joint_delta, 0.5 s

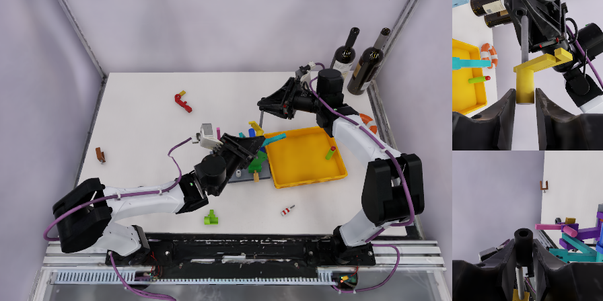R joints 10 92 66 4 -51 66, 379 -75 269, 43 87 -24, 0 -26 -96, 18. L joints -63 80 40 39 -32 -75, 255 -55 268, 86 -51 -2, -12 -24 96, 18. Camera -170 12 970, 49 3 -87, 1 -100 -3

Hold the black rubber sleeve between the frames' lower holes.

R496501512491494487482 L500500500500500500482
